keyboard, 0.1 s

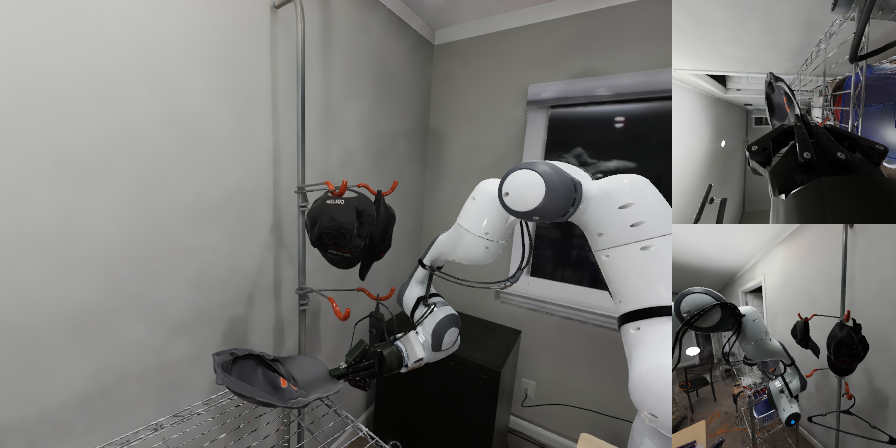R 8 463 681, -91 6 -42, 4 100 6, 8. Camera 537, 0 16 99, 100 -2 0

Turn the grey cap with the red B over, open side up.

> f3 x7
